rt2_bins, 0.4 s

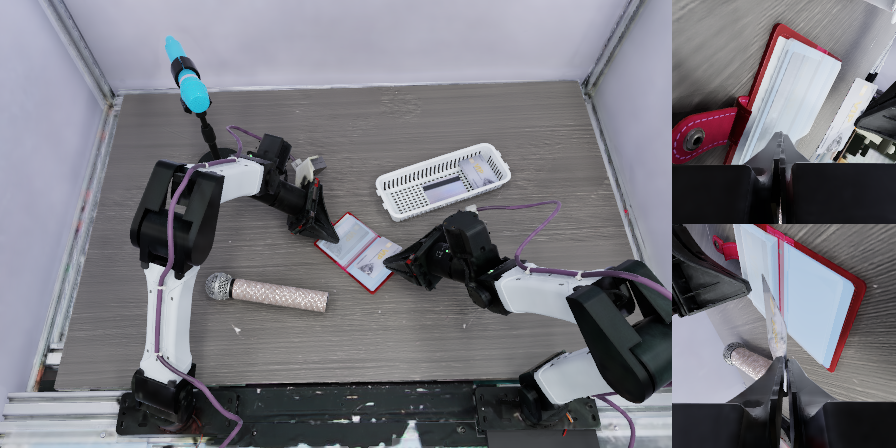R 259 -75 57, 54 57 -62, -43 -45 -79, 2. L 335 36 22, -11 -80 -59, -4 -59 81, 0. Camera -166 14 960, 49 2 -87, -1 -100 -2

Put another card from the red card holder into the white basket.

0 147 119 153 120 140 109 255 127 126 140 128 128 128 255
